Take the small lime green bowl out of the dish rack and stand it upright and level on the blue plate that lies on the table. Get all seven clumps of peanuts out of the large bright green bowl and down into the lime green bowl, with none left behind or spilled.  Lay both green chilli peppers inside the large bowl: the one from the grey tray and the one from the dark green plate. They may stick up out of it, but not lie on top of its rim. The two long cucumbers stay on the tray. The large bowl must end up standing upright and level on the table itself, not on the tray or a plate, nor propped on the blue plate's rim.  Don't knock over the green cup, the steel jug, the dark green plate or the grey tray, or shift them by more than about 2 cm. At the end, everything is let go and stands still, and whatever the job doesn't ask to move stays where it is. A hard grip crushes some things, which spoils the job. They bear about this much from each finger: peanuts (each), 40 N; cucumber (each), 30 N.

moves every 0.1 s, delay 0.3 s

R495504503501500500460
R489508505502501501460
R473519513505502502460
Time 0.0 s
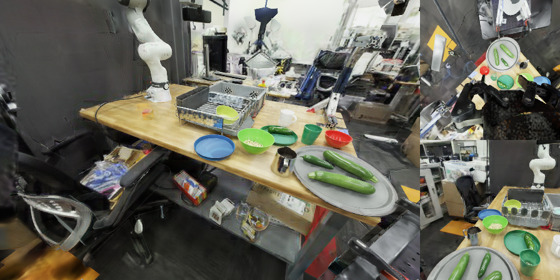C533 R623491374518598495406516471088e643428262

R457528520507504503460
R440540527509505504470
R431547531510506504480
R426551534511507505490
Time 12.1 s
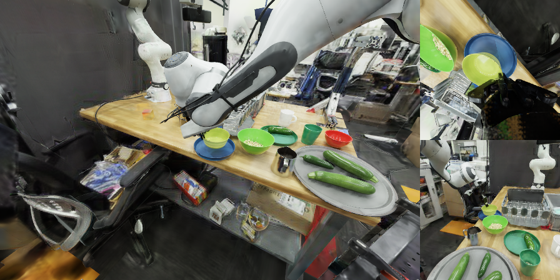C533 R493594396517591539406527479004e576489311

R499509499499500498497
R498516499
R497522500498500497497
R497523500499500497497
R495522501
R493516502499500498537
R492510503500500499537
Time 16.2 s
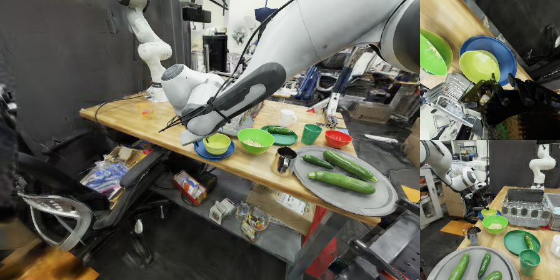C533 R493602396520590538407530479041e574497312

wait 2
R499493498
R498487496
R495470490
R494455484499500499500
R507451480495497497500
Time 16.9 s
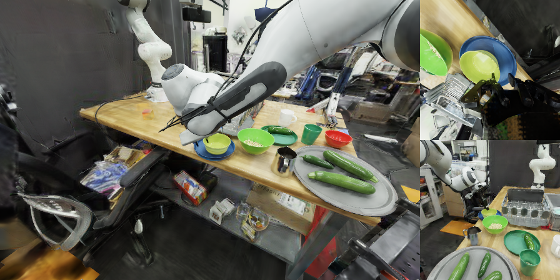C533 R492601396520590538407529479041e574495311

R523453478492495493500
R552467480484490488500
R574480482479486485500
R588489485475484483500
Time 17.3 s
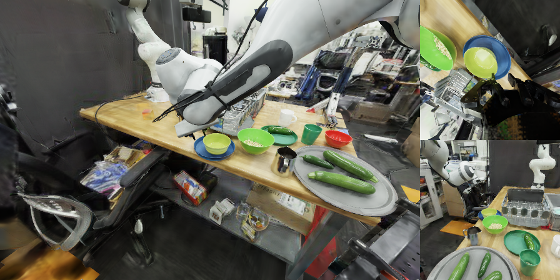C533 R491588393519591538407529478041e576487310

R592493486474483483500
R580493485476484485500
R565493483479485488500
R544493484484488491500
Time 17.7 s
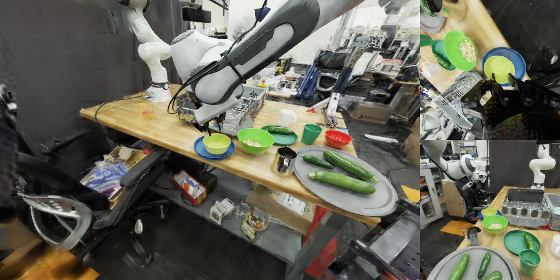C533 R513584391529593523416536461041e583475312

R529493485488491494500
R514494488492494496500
R506494491494495498500
R501494493496496498500
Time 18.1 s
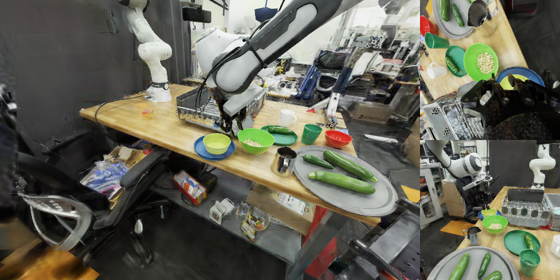C533 R530584389537592511424537446041e590468314

R499495495496497499500
R499495497497498499500
R499495498497498499500
R499495499
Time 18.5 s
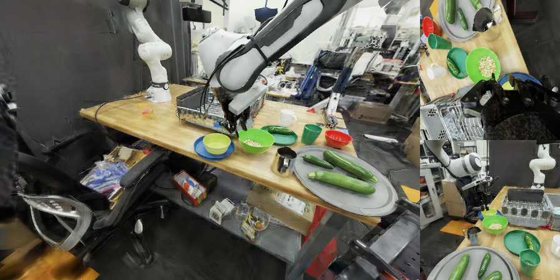C533 R532583387538592510426537444041e591466314

R498496501
R498498502
R497500503
R498501503
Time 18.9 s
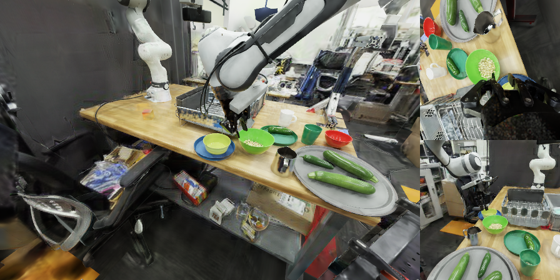C533 R532582386538592508427536442041e592466314

R498502503
R498503502
R498503502
R499503502
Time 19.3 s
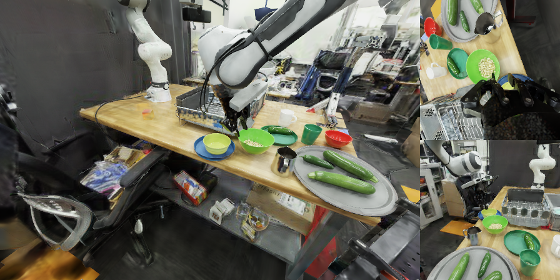C533 R532581386538592508427535441041e592466315

R499503502
R499503502
R499502501
hold
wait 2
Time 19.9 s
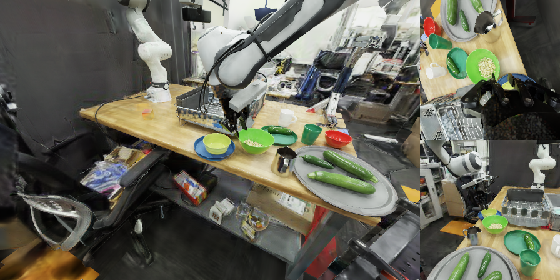C533 R532582386538592508427535441041e592467315

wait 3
R502506500
R505513500
R509526501
R513537502
R514539504
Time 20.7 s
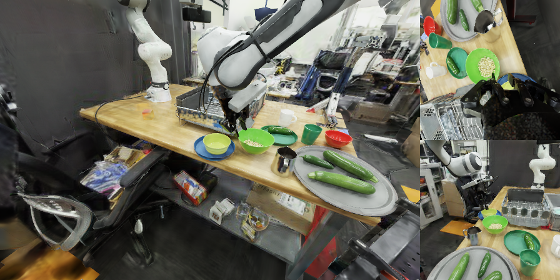C533 R532583386539592508428536441041e591468315

R513537505
R511529505502501503500
R509521504502501503500
R506514503502501503500
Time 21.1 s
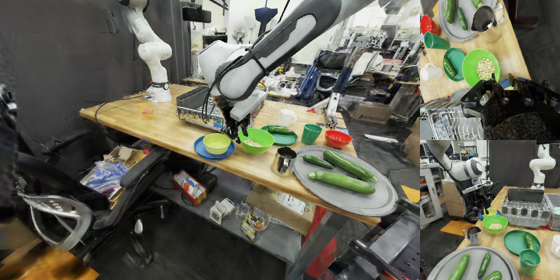C533 R535592386541591507429537440041e591471317

R505510502502501503500
R504507502502501503500
R504506502502501503500
R504506502502501503460
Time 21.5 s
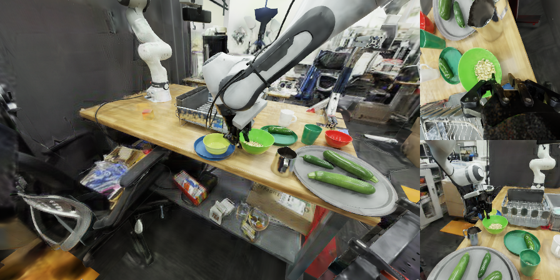C533 R537597387541591507429537440041e590473318

R503505501502501503460
R503505501502501503464
R503505501502501503474
R503504501502501503484
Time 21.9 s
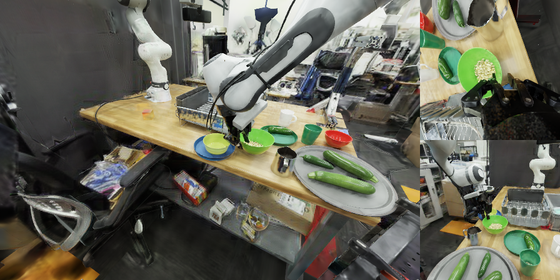C533 R537597387540591507429537440027e590473318

R503503501502501502494
R503502500
R503502500
R503502500
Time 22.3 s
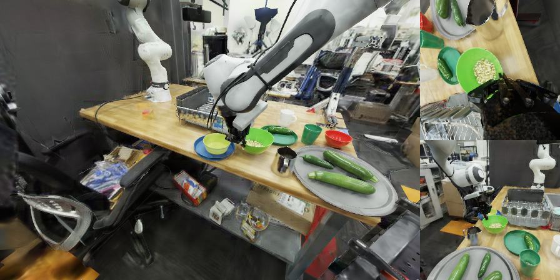C533 R537598388540591508428536441004e591473318

R503502500
R503502500
R503502500
R503502500
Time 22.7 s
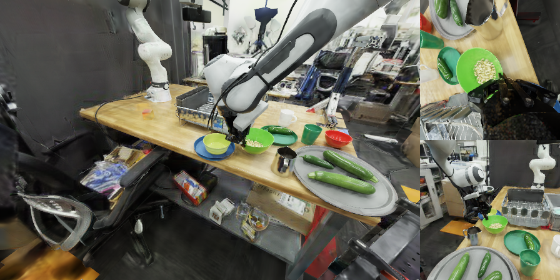C533 R537598388539592509428536441004e591472318

R503502500
R503502500
R503502500
R503502500
R503502500
R503502500
R503502500
R503502500
R503496499
R504489498
R503470495
R503450492500499501497
R489433483498492505497
R477423472496485508497
R458430459493476514497
R443441453491469518497
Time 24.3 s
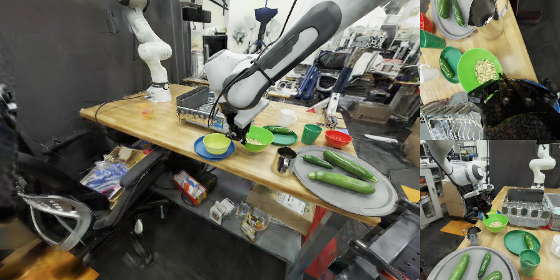C533 R536591388537592511428536441004e593468316

R430455455489466525497
R426467458486467529497
R428477466482471532497
R429482474480475533497
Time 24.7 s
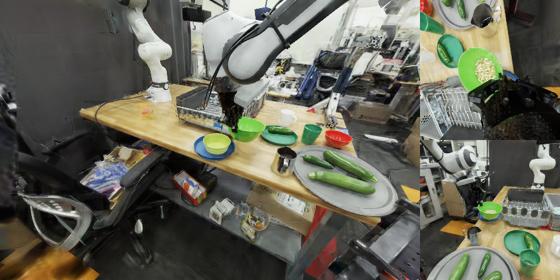C533 R518574378518598512441521422004e598458312

R437487483481481530497
R441491490482485528497
R451494495486490522497
R459495498489493517497
